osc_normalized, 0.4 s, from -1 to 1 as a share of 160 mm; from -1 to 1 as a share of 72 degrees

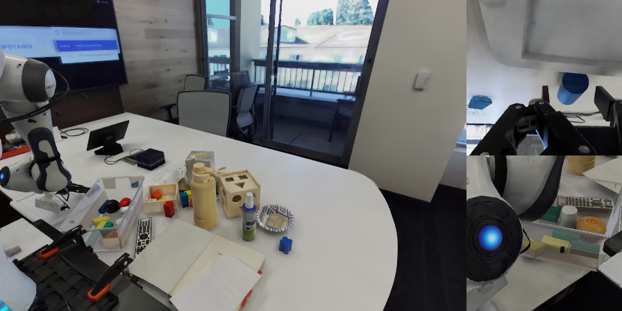R 459 514 30, 75 13 -65, -17 98 0, 54. Camera -10 -539 653, 78 45 -44, 49 -87 -1

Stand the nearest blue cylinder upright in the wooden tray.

[-0.002, 0.002, -0.004, -0.002, 0.003, -0.001, 0.68]
